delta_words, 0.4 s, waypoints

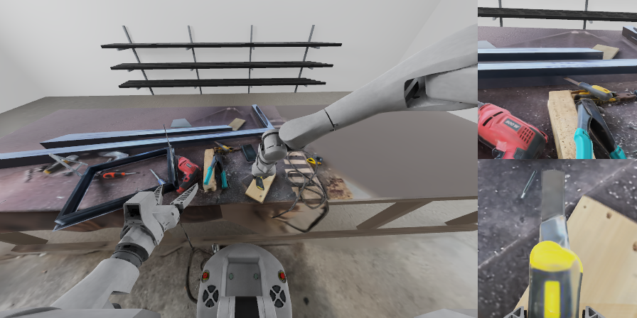R 109 577 446, 0 94 34, 100 0 2, 37. L -225 426 284, 1 36 93, 100 -4 0, 119. Base. Camera 653, 0 70 71, 100 0 0

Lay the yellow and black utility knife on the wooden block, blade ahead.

R right 18 down 17 near 1 tipleft 1 close 5 L right 0 B500500500
